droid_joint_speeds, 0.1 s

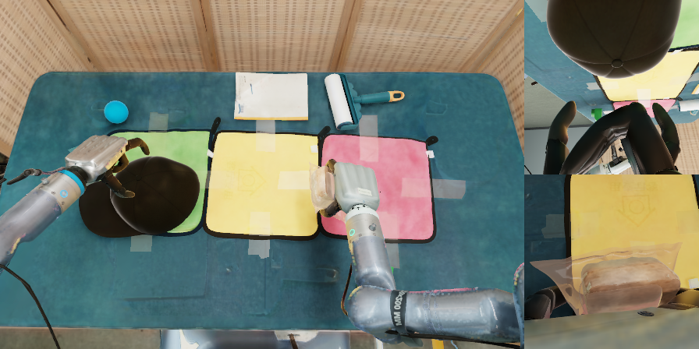R joints 68 -77 10 -108 -2 75 -32, 467 -157 151, 11 52 -85, 99 -9 7, 77, tips -16 85 128, -26 148 138, -35 86 99, -47 84 79, -64 80 73. L joints -39 -61 -34 -91 22 17 41, 490 242 176, -13 -67 -73, 98 -19 1, 87, tips 35 79 127, 49 153 130, 46 83 83, 57 81 65, 70 83 52. Camera 219 -32 851, 38 2 -93, 3 -100 -1

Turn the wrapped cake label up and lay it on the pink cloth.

[0.20, -0.16, -0.21, 0.33, 0.26, 0.13, -0.43, 0.24, 0.000, 0.000, 0.000, 0.000, 0.000, 0.000, 0.000, 0.000, 0.000, 0.000, 0.000, 0.000, 0.000, 0.000, 0.000, 0.02, -0.13, -0.15, 0.64, 0.51, -0.52, 0.25, 0.00, 0.000, 0.000, 0.000, 0.000, 0.000, 0.000, 0.000, 0.000, 0.000, 0.000, 0.000, 0.000, 0.000, 0.000, 0.000]
